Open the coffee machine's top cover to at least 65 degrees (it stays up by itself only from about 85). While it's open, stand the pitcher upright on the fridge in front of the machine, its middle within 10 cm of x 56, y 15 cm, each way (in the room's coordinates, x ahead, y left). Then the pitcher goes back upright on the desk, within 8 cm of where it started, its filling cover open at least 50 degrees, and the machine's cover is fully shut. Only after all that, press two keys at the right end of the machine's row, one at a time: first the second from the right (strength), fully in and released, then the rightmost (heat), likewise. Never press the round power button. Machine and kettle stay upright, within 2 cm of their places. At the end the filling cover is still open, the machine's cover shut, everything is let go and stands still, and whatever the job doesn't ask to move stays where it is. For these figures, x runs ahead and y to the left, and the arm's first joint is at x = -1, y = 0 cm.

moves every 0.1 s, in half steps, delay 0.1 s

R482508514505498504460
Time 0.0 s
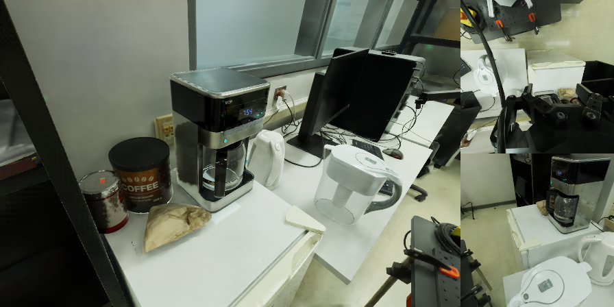C533 R582517328484599498425487435088e695467268

R465516527510496507460
R443526544514492511460
R431534555518490513460
R430538562521488512460
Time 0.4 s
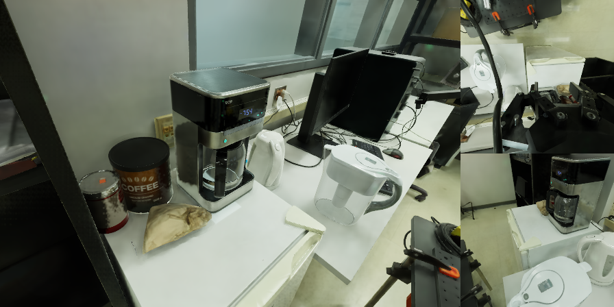C533 R576520332479598502427486433058e693465269

R428538565523488513460
R428536565523488513460
R427534564523486513461
R427534564524486514470
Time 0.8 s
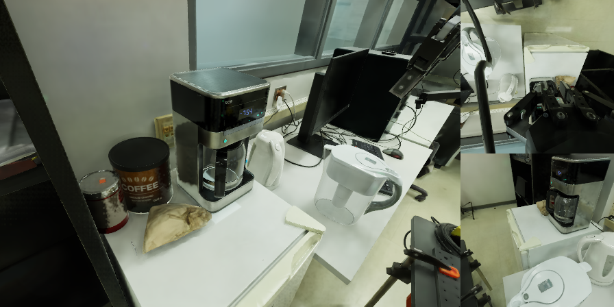C533 R566524339473596509431487429025e688463272

R426534566524486514479
R426536566524488514489
R426536566524488514500
R426536566524488514500
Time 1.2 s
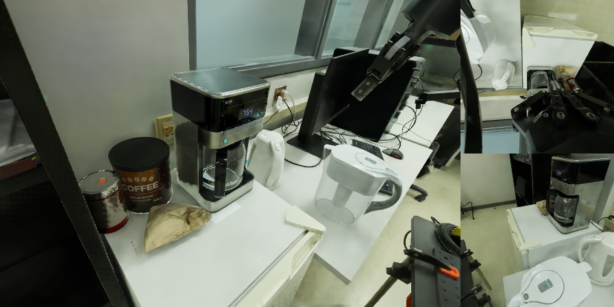C533 R555529348465592517435489425000e681460277

R426534566524486514500
R425534568524486514500
R424534570524486514500
R426534571524488514500
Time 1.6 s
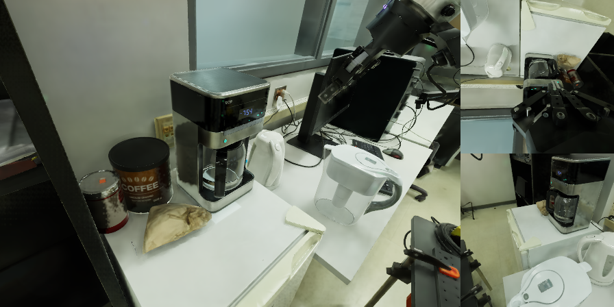C533 R544534356456587524440492420000e673458283

R429532568523488513500
R435526562521490512500
R443518554517490511500
R450510549516492508500
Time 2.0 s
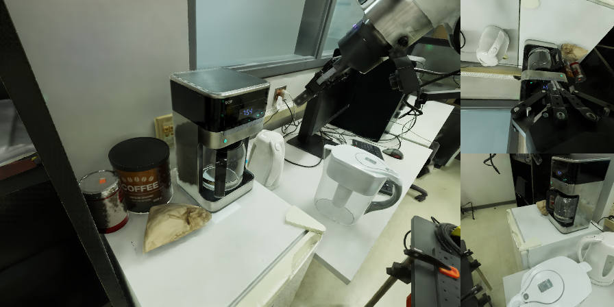C533 R535540364449581529444495417000e664457289

R455504543514492507500
R468498534512494503500
R473498529510494503500
R476496526510494503500
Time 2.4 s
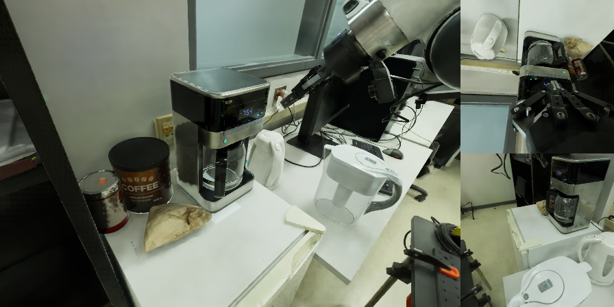C533 R530543368446578531446496416000e658457293

R476494526511494505500
R476496526511496505500
R475498528509496504500
R475498528509496504500
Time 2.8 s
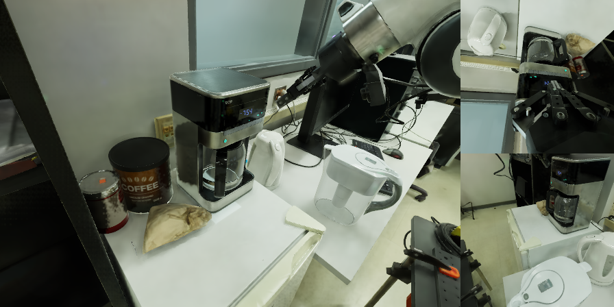C533 R528543369444576533447498415000e656457295

R478496523507496503500
R484494519508496502500
R488492516506496501500
R490490515506496501500
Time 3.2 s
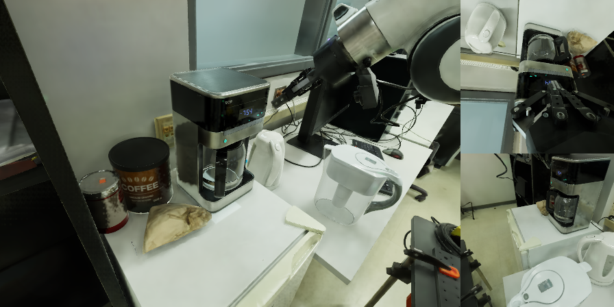C533 R526544371443575533448498415000e654457297

R491490514506498501500
R493490514
R494492513
R494496508
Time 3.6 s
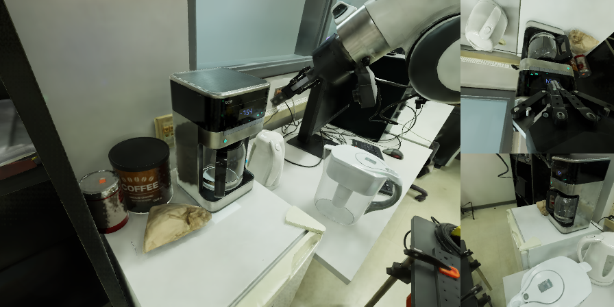C533 R525543372443574534448500414000e653457297

R495498502
hold
hold
hold
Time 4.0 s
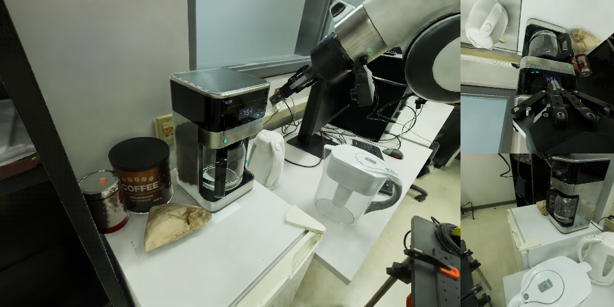C533 R525543373443574535449501414000e652457297

hold
hold
R489508508
R478514518
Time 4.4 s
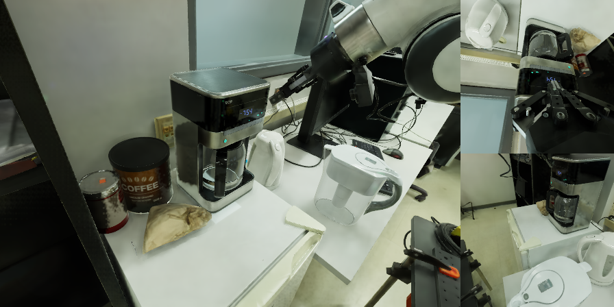C533 R525543373443574535449500414000e652458298

R466522528
R457526535
R457522535
R460514532
